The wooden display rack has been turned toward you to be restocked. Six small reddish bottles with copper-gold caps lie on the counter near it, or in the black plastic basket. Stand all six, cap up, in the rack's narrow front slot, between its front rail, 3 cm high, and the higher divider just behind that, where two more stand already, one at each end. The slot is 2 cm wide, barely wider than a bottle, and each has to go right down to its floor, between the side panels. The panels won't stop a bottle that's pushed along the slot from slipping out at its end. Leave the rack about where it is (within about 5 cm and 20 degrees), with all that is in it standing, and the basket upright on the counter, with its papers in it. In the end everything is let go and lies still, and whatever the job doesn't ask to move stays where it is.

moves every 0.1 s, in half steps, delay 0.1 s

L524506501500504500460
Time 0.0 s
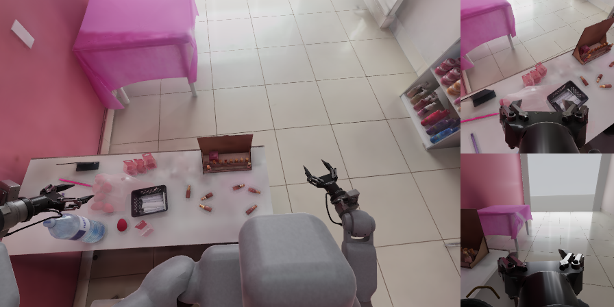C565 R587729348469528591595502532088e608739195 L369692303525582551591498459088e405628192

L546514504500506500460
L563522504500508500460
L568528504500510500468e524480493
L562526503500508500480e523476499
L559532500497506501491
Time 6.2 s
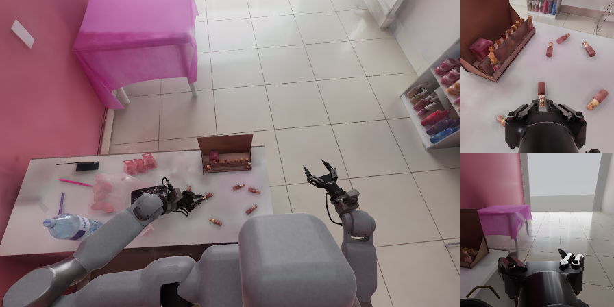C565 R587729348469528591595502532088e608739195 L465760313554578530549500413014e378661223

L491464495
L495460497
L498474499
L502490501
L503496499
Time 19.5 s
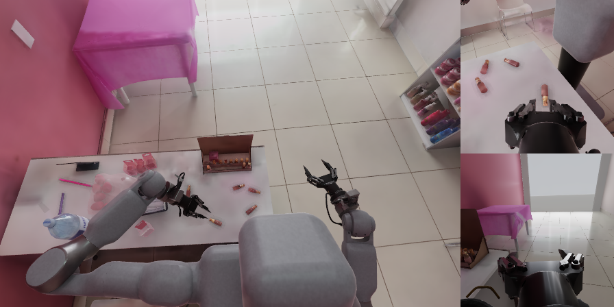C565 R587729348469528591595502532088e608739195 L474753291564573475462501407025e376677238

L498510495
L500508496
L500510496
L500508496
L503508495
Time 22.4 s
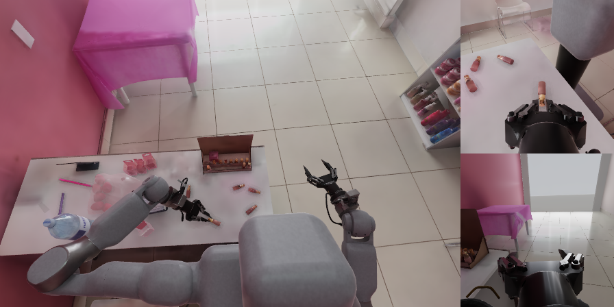C565 R587729348469528591595502532088e608739195 L476756288563573475463500407014e376677237

L500490504
hold
hold
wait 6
L503478506510504503490
L509456514521506507490
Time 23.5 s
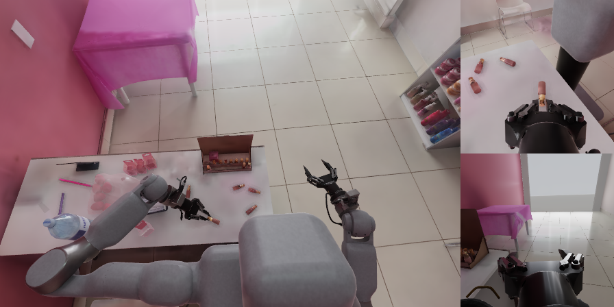C565 R587729348469528591595502532088e608739195 L476753289562574476462502407014e376677238

L521450534531510510490
L530454545535514512490
L537462554535518514490
L540468557534518513490
L527482535521510507490
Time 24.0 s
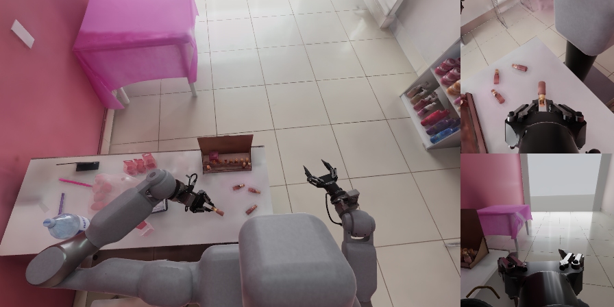C565 R587729348469528591595502532088e608739195 L483743301551586493450524417014e377675246

L526486536520510509490
L532486551526516514490
L529486536519512508490
L526490536519512508490
L533490554526516514490
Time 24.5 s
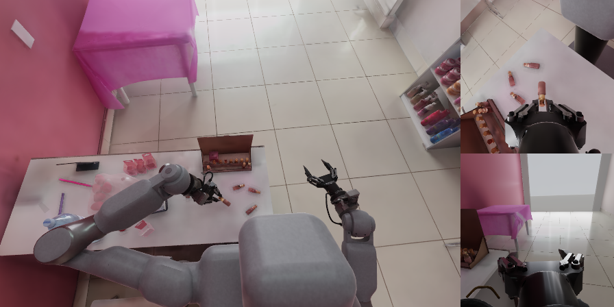C565 R587729348469528591595502532088e608739195 L488740310544590503440532426014e380672259

L527490539518512509490
L526492541518512509490
L531494557525516513490
L526494536516512508490
L522498539516512508490
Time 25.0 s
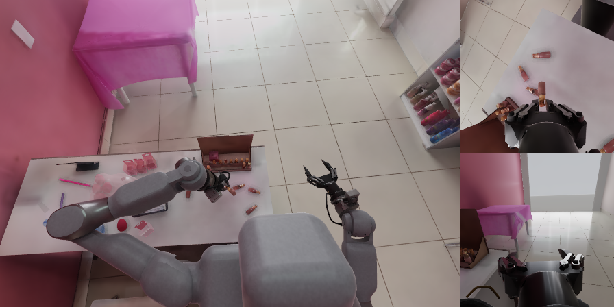C565 R587729348469528591595502532088e608739195 L496738322535592517427538442014e387667275

L528500558524516515490
L525500538517512511490
L521502536517512511490
L526504554524518515490
L527508551526522519490
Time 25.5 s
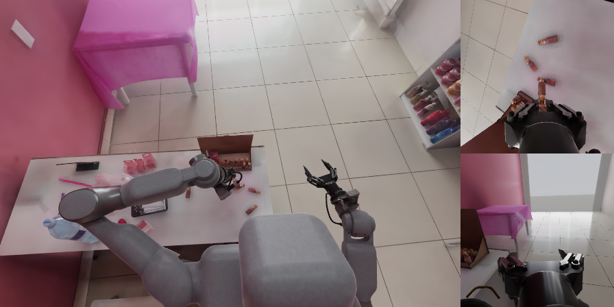C565 R587729348469528591595502532088e608739195 L502738335526591531416538462014e395663286

L521510545526520519490
L515510535526520519490
L512510529526520519490
L508510511514512512490
L505510507514512512490
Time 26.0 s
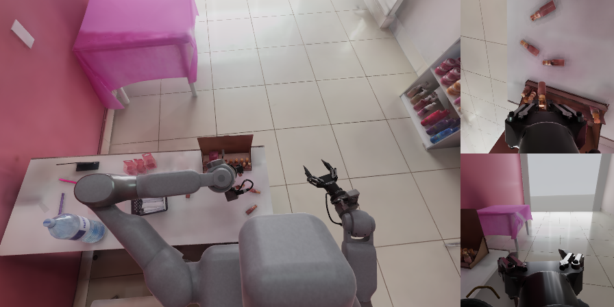C565 R587729348469528591595502532088e608739195 L505739343520587545407531480014e402659294

L504508518523516517490
L503510506514512512490
L501510503515512515490
L501506512522514518490
L502510501513512514490
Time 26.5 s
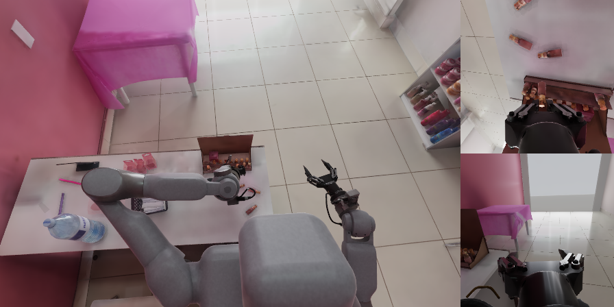C565 R587729348469528591595502532088e608739195 L506740347515579559402520498014e409655298

L499510502515510515490
L500508509521512520490e545466522
L503510499513510514490e537466515
L498508504511508513490
L498508508513508514490
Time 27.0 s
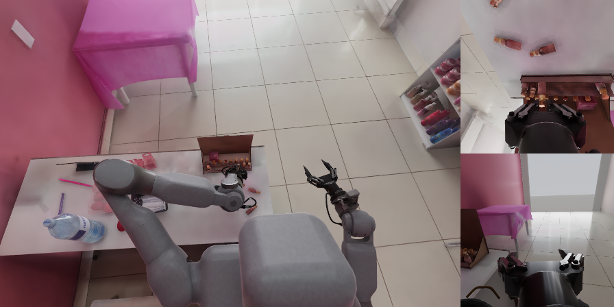C565 R587729348469528591595502532088e608739195 L506741348511572568401509506014e415650302

L499510502508506511490
L498506499
Le507490499
Le507490499
hold
